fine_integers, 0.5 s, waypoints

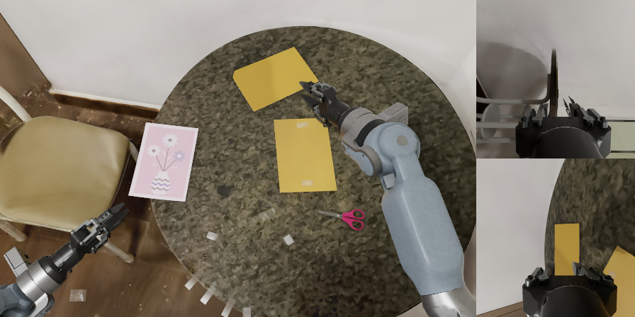R 708 -106 73, 72 48 -50, -42 -28 -87, 33. L 409 279 3, 76 -65 1, 0 1 100, 41. Camera 151 0 910, 41 3 -91, 8 -100 0
70846,-10588,7323,-18950,10149,-5807,3282,40885,27886,315,14509,6795,6666,4050

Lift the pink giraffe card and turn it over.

70844,-10599,7328,-18949,10150,-5820,3367,41016,28386,305,14555,6756,6776,4023
